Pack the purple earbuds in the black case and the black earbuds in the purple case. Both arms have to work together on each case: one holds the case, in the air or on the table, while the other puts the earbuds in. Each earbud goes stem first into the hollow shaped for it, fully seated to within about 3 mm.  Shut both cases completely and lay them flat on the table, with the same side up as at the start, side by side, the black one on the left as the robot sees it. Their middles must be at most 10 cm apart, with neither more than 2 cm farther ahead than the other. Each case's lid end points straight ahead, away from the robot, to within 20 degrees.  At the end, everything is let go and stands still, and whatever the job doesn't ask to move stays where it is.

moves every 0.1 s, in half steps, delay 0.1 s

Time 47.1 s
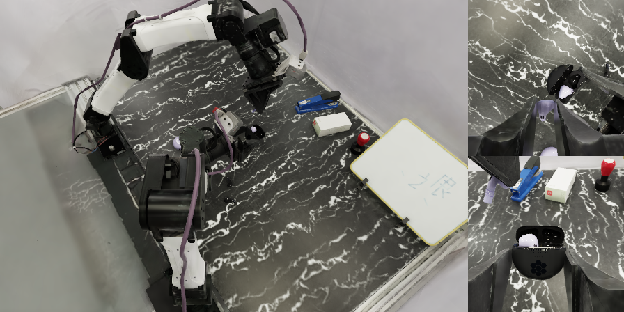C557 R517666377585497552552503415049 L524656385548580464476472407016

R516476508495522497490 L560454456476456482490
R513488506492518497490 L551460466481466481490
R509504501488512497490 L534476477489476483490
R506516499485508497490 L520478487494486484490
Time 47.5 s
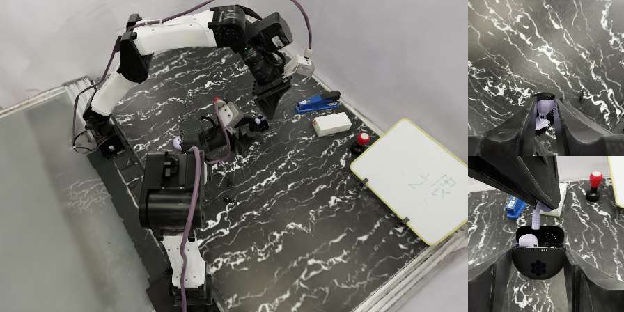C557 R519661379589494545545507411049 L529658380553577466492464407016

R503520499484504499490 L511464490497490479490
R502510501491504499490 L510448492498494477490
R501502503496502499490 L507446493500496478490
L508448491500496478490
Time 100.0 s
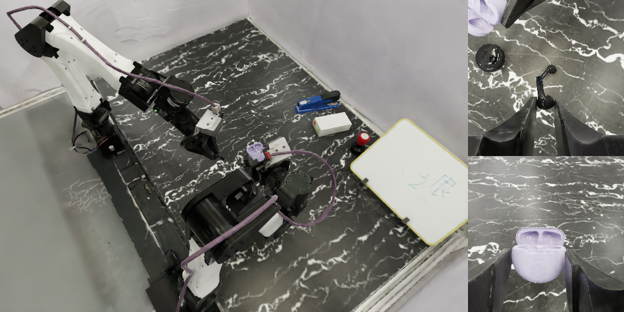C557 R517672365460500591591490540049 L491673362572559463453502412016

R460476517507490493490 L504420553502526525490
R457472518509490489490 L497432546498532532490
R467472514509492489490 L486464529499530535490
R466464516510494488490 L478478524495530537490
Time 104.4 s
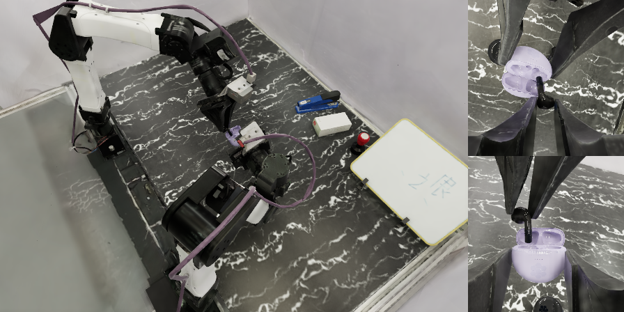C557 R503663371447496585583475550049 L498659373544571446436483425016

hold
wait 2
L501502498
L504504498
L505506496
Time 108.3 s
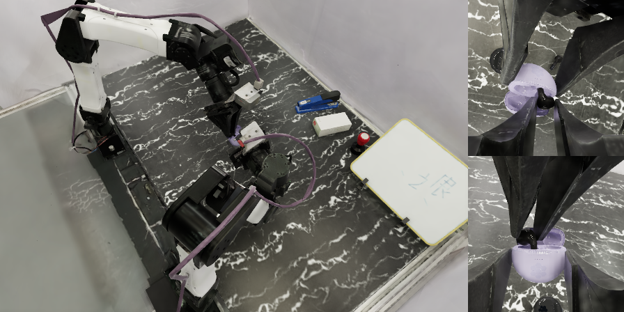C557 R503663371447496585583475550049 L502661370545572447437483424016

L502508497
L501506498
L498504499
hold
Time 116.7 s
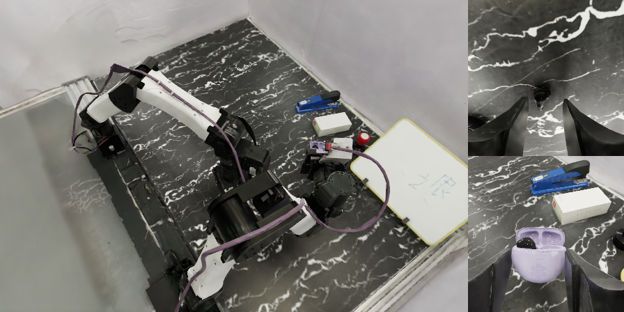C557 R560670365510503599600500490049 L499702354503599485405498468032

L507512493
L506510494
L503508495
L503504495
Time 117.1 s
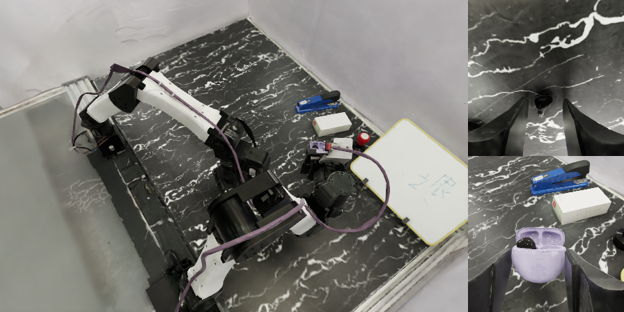C557 R560670365510503599600500490049 L499703353504599485405499468032

L506500494
L503500495
L503500495
L503500495
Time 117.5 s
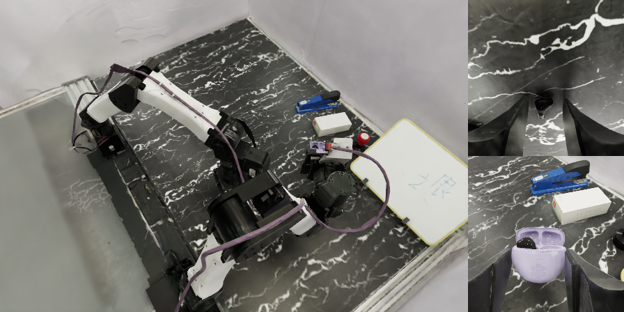C557 R560670365510503599600500490049 L500704353504599485405499468032

L502500497
hold
hold
hold
L499500497500500500468
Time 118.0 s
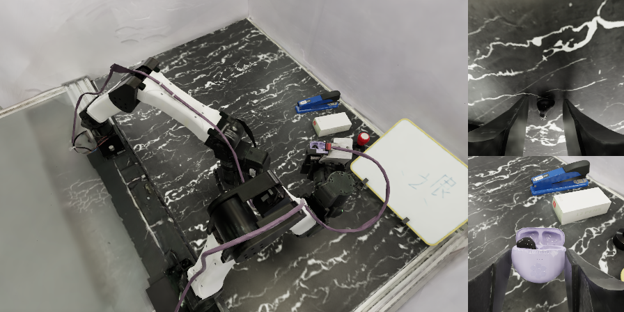C557 R560670365510503599600500490049 L500704353505599484405500468032

L499500497500500500468
L498500499500500500480
L498500499500500500485
L500500500500500500485
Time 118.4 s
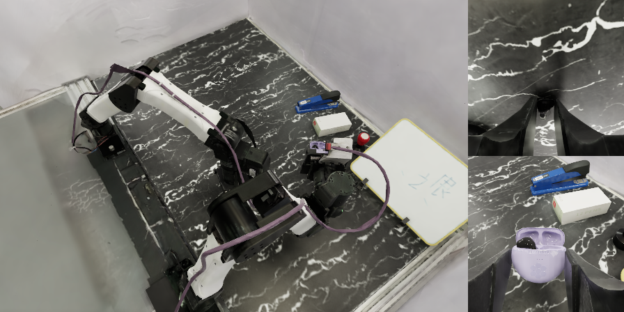C557 R560670365510503599600500490049 L500704353505599484405500468016

L498500499500500500485
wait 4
L499480502
L499460502
L499430502
L502402501
L503406499
R497500498499508502490 L497406515497490501490
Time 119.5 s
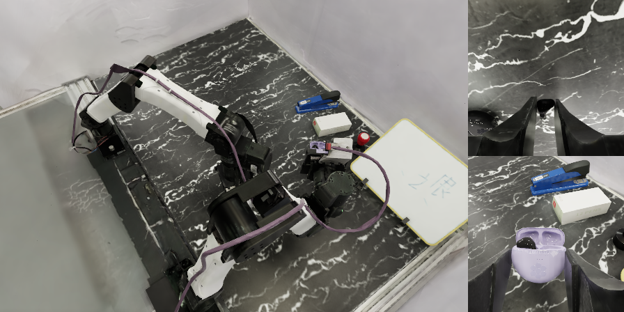C557 R560670365510503599600500490049 L501696352506598483405501468016

R496502495499514504490 L491414532497482505490
R494502494498520506490 L493412543493474507490
R487504494499526509490 L500404548491466503490
R479496503500530507490 L503398557487460501490
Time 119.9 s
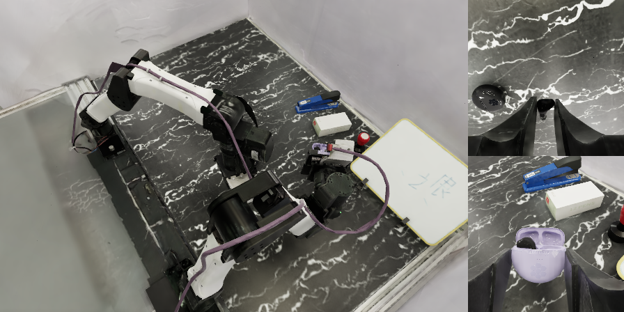C557 R561672365517505598599502483049 L502684352508598481407501464016

R476486508501528506490 L500408555487460501490
R472482513502534504490 L497408548484460499490
R472484510502538504490 L498408544482458498490
R477488506501534503490 L496428536484464499490
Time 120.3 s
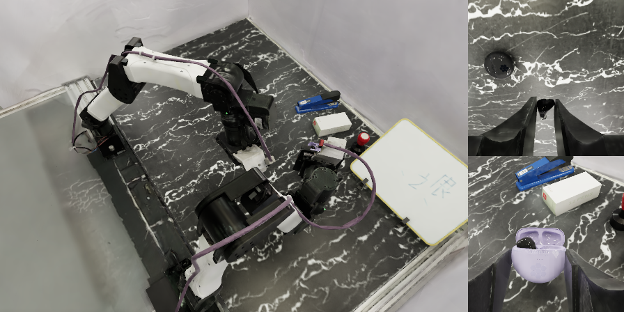C557 R558673367529508595595506471049 L503671359514596476414500448016

R472486503503538502490 L499422538481460497490
R472486499503544502490 L498418539479458496490
R474488493503536502490 L501436532483466496490
R466480490506538499490 L502428537481462492490
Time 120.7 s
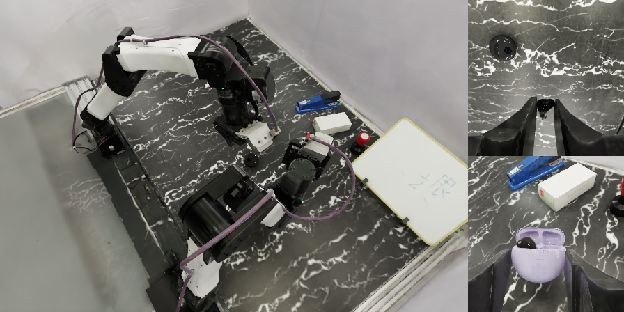C557 R553675369543511590590507456049 L503660363521594471424497435016

R466476483507544497490 L500426540480458494490
R450474474505548496490 L501426546477452492490
R436466477507548493490 L506426554477448492490
R432458472508548488490 L514436555476446494490
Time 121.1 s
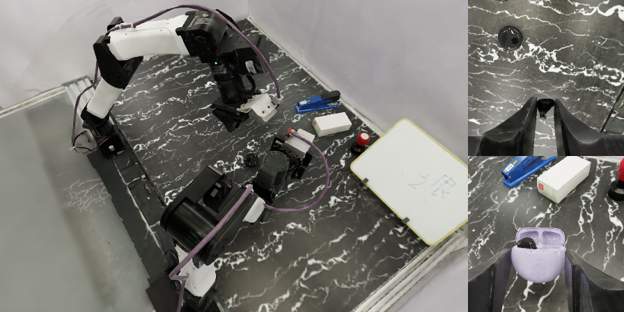C557 R545674370557512581581506442049 L503650368530590468437494423016

R434460466508552488490 L524446551474444493490
R433460464508550488490 L538462544476446494490
R431458462508548488490 L546468539477448492490
R455462459507540490490 L542474527481458492490
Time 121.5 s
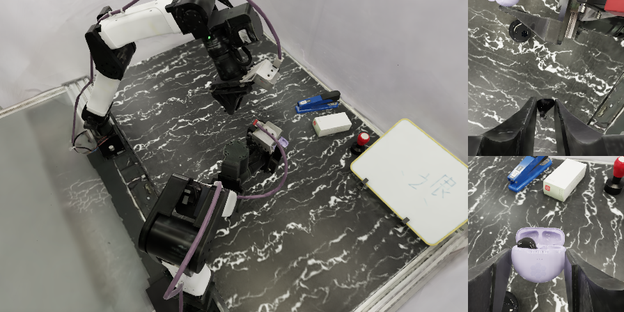C557 R531670371570507571571503430049 L504643375540586468457486411016

R455462459505540489490 L548474522479460491490
R452460459502538489490 L553472518479460489490
R452462467502534489490 L554474516482462488490
R442446479504530491490 L559482508480462490490
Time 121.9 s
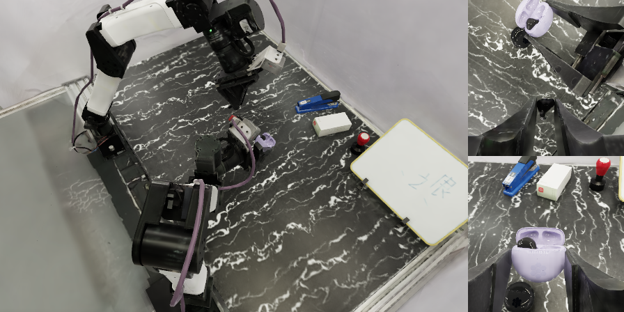C557 R521666369579503561561501421049 L507640376546583468473479406016

R448432485505532492490 L564486497479462489490
R454434489506528494490 L564490497482466488490
R457442493501526496490 L565500485483468489490
R468456491495524497490 L559508479486472493490
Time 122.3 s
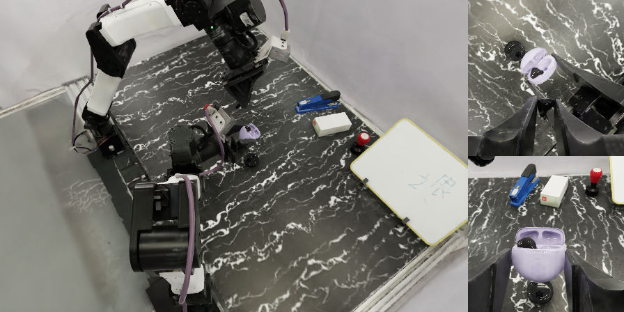C557 R511657371585498553553503415049 L512637375554578468485471405016

R471462493493520496490 L554514473487476494490
R474476495491514496490 L549516477492480495490
R486496493488510497490 L537528484495484497490
R494506491488506497490 L527532496499488497490
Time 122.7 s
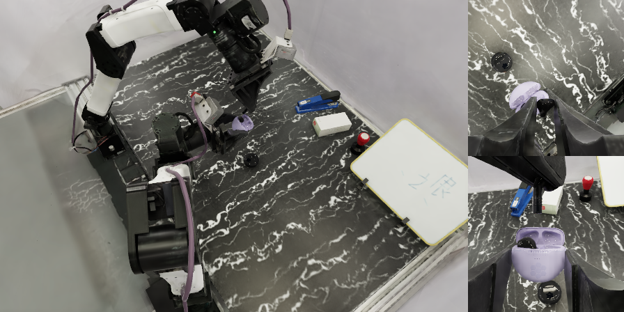C557 R507650371589496545545506411049 L516637370558575467492465407016

R497510493488504497490 L521532501501490496490
R495510497488502497490 L518508505501492491490
R494508498488500497490 L519490503500492486490
R494508498491498496490 L519484503501494484490
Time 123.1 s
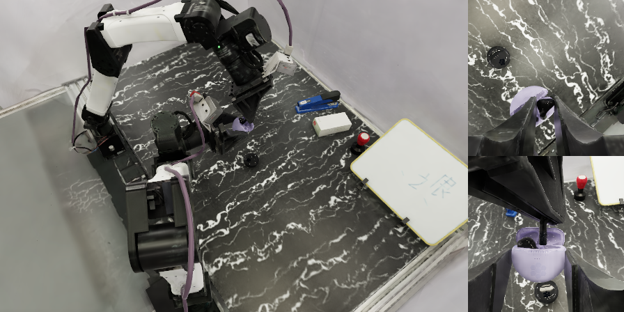C557 R507650370590496543543505410049 L515644369554578468496464407016

R494506498492498497490 L515496503502494487490
R496504499494498498490 L515504503502494489490
R498504499 L518506502501494491490
L519498503502494489490
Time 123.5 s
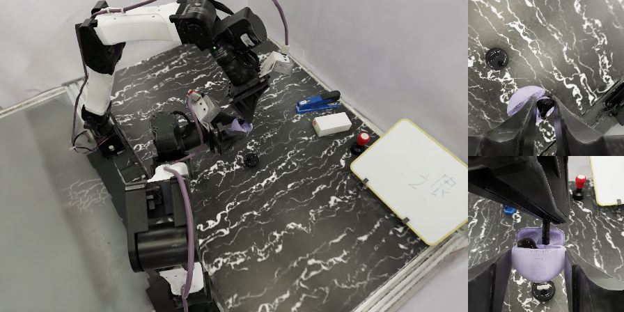C557 R507650370590497543543501410049 L514645369556576467495464407016

L523494505502492489490
L520490506502494489490
L520488506501494491490
L519490508503494492490
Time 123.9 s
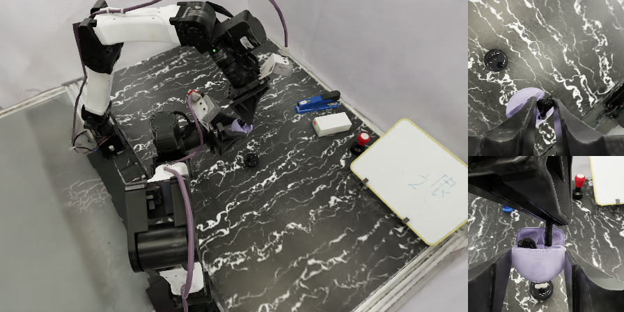C557 R507651370590497543543499410049 L514645368557576468495464407016

L519492508503494492490
L517492506502494494490
L514494504502496494490
L509496504
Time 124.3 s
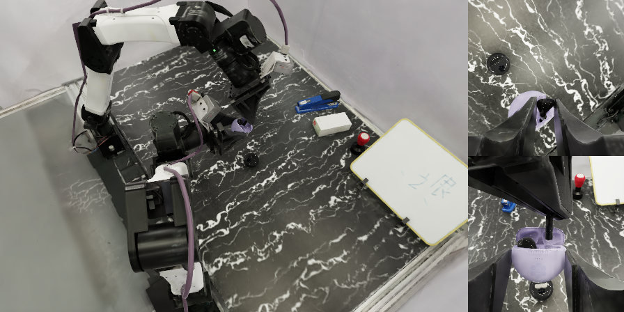C557 R507651370590497543543499410049 L516645369559575469496465407016

L506498502
hold
hold
hold
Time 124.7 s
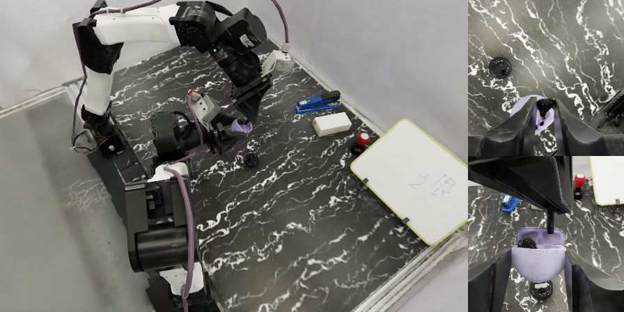C557 R507651370590497543543499410049 L517644369560574470496465406016

hold
L497504501
L494510498
L491514499
L488518500
L489512498
L494504498
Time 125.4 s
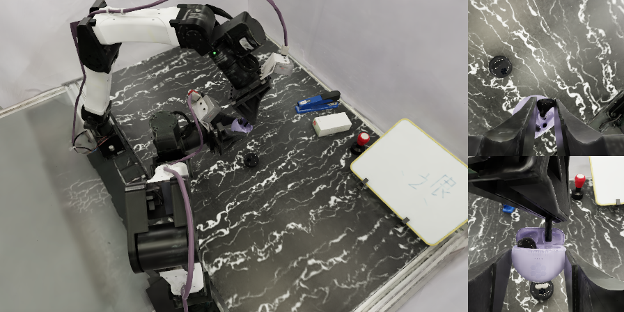C557 R507651370590497543543500410049 L516646370560574470497465406016

L497500498
L494502498
L494504498
L494504498
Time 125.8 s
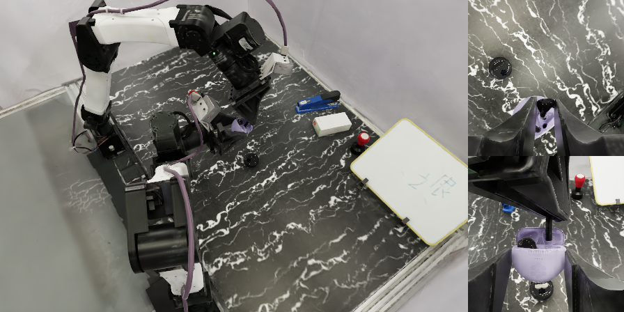C557 R507651370590497543543500410049 L516646369561574470496465406016

L494502498
L494502498
hold
hold
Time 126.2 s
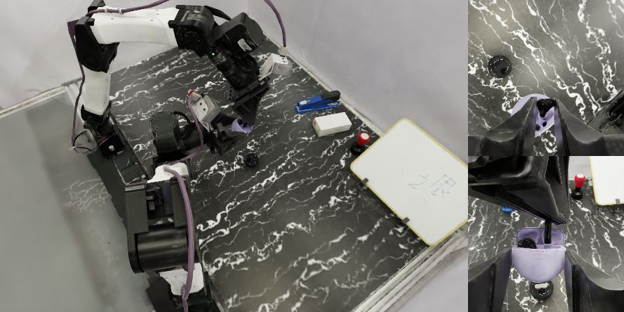C557 R507651370590497543543500410049 L516647369560574470496465406016

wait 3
L498502499
L497504498
L495506497
L495504497
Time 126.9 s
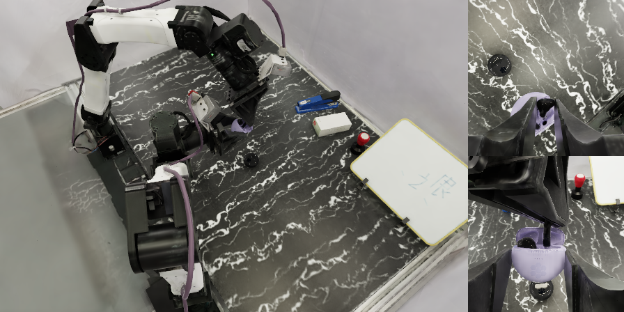C557 R507651370590497543543500410049 L515647369560574470496465406016

L494498498
L494496501
L493494503
L493494503
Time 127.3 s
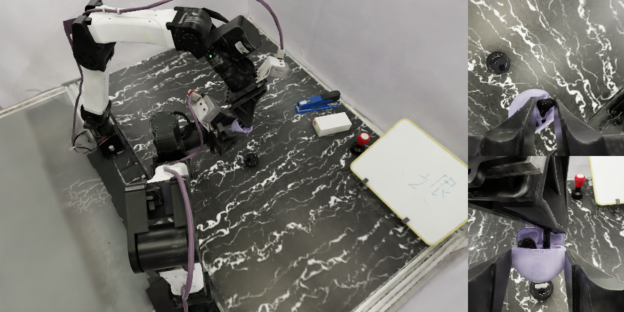C557 R507651370590497543543500410049 L514648369560574470496465406016

L496496502
hold
hold
hold
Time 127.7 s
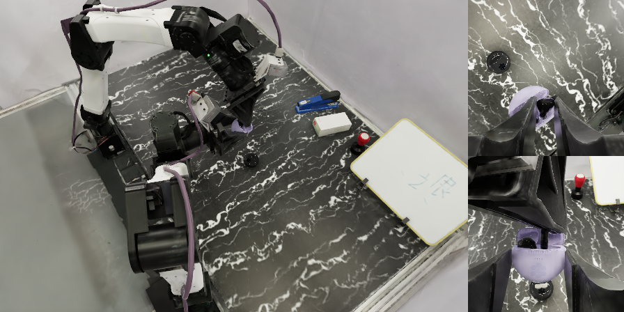C557 R507651370590497543543500410049 L513647369560574470496465406016

L497502501
L494506501
L492508497
L493510496
L492510495
L490512493
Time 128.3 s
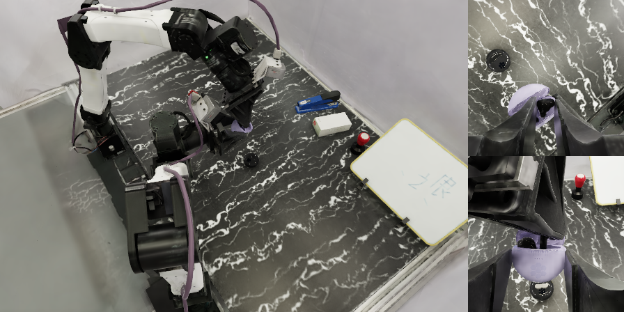C557 R507651370590497544544500410049 L512648369560574470496465406016

L494508494
L498504496
hold
hold
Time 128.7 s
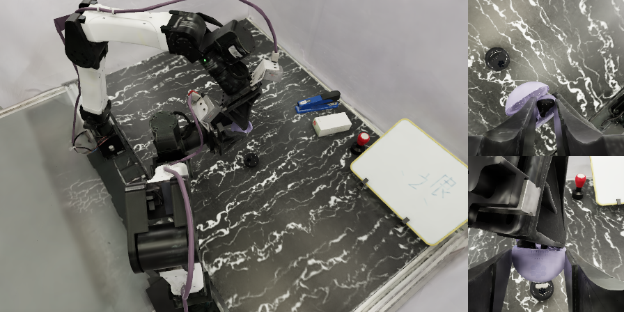C557 R507651370590497544544500410049 L511650368560574470496465406016

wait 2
L498500499499500502514
L498500499499500502507
L498500499500500500506
L497504501
L496504502
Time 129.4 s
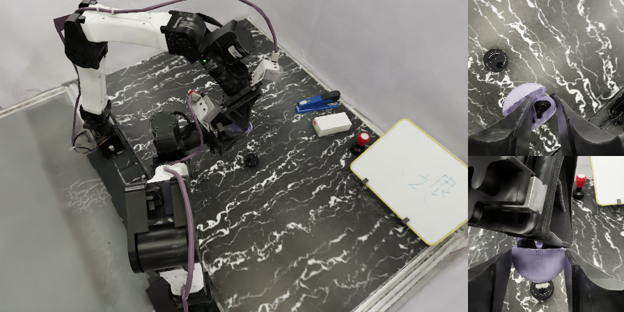C557 R506651370590497544544500410049 L512649368561573470496465406023

L497502501
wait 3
L506490506
L515480510
L526464515
L540458516
L533480515492510505500
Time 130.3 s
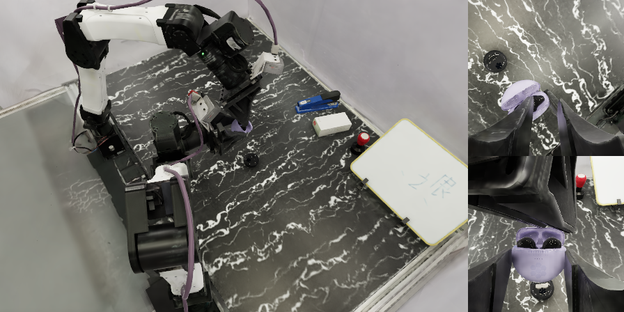C557 R506651370590497544544500410049 L513642367563571469495464407023

L520504518483516511500
R486500493508488503490 L503518514473526511500
R474498485514476504490 L498512506466532509500
R461498479521464509490 L495514497460536503484
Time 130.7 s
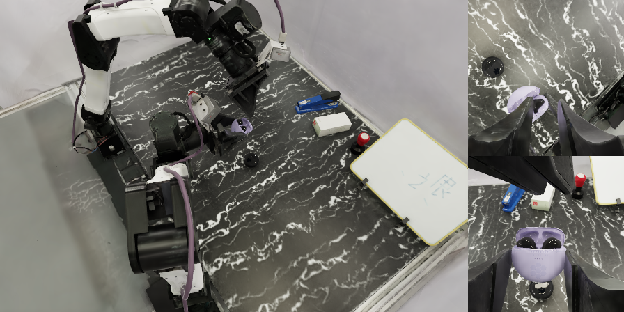C557 R506651369590497544544500410049 L515639370561570462492457410023

R452490486526456512490 L487526494458538499484
R448490492528454516490 L479544499457538496489
R447498494522452517490 L476534504454538487500
R446508496518450516490 L477516506454536475500
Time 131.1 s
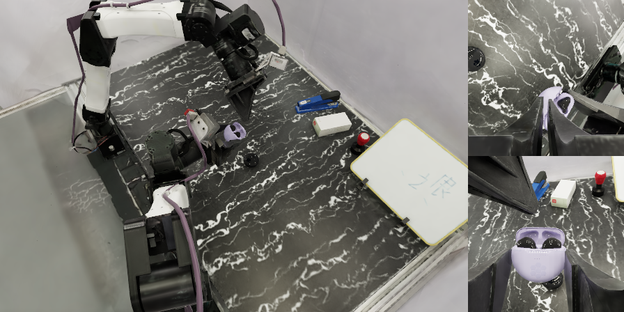C557 R501649363580495560560516421049 L510649371548564440485438423003

R447512497513454516490 L481504507459532468500
R454514501508460513490 L489496502466528468500
R463516509502472508490 L492496497474524471500
R472518513498480503490 L495494497479520474500
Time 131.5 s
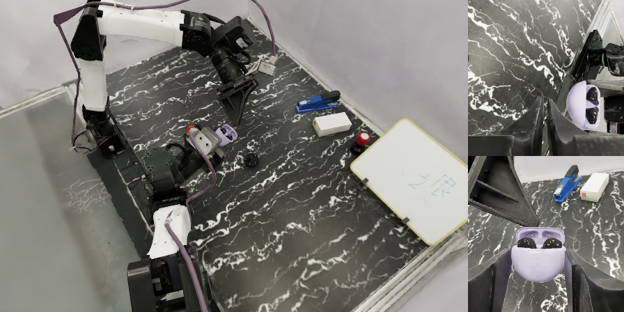C557 R496648361570495571570527433049 L506654372545552427476428434003

R480518513494488501490 L493498500483516479500
R483516511494490501490 L495494504486512481500
R487516508496492499490 L496494502489510483500
R487512508496492499490 L496494502493508486500
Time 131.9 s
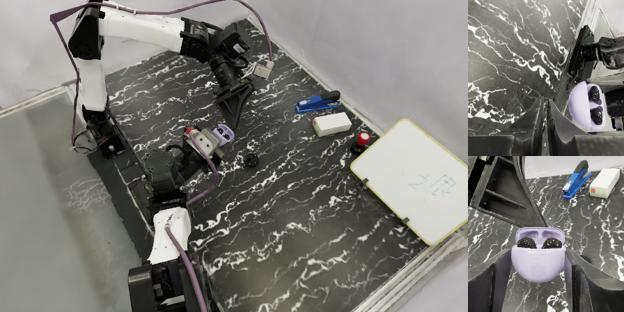C557 R495649362567496574572528436049 L504656371544545422470426440003

R490510508496494499490 L494494498494506487500
R492508505 L494498498493506488500
R496506502 L492498497495506490500
L497496498494506491500
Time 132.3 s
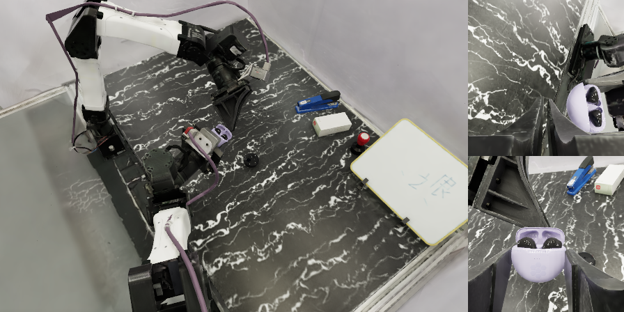C557 R493650363565497576574527438049 L502657371544543421468426441003

L501492498494506491500
L501490498495506492500
L501490498494506494500
L499490497494506494500
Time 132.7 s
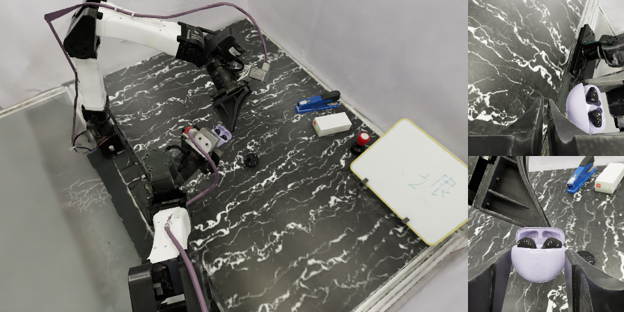C557 R493651363565497576574526438049 L502658371545543421467426441003

L499490497494506494500
L500490500494504494500
L500494500
hold
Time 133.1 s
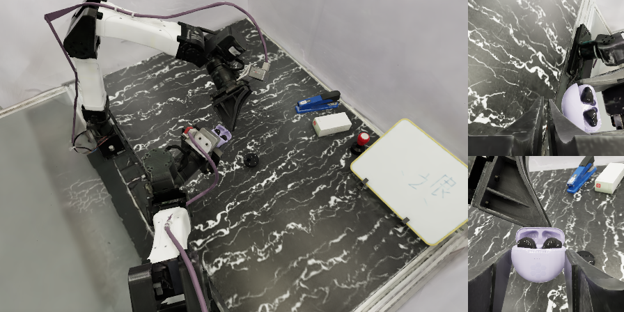C557 R493651363565497576574526438049 L502657370544540419464426444003

L499500504
L501500506
L501500506
L502500504
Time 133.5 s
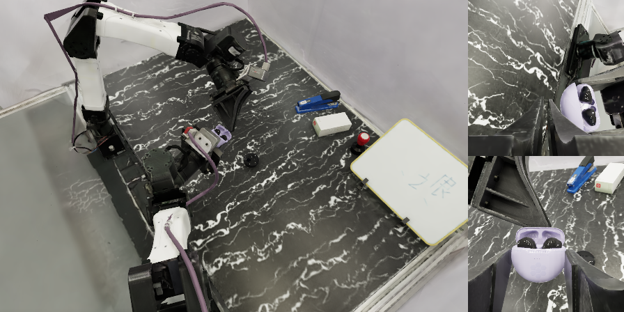C557 R493651363565497576574526438049 L502656370544539419463426445003

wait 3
L493504493
L487508487503500499500
L483506482
L485500476
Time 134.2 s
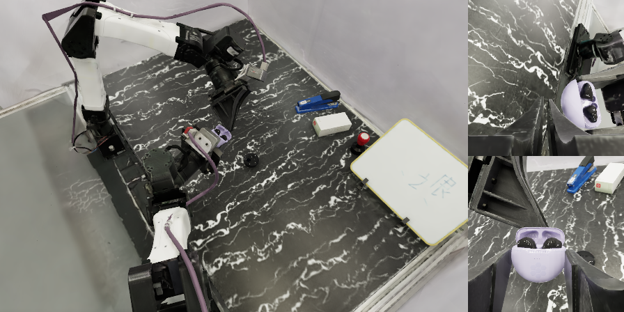C557 R493651363565497576574526438049 L501657370544539419463426445003

L492494476
L493490474
L496488473
L495486475
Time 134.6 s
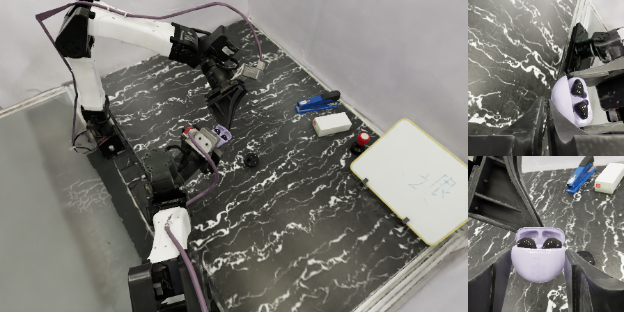C557 R493651363565497576574526438049 L499655369545538419462427444003

L494482472
L494478470
L495472468
L496468469
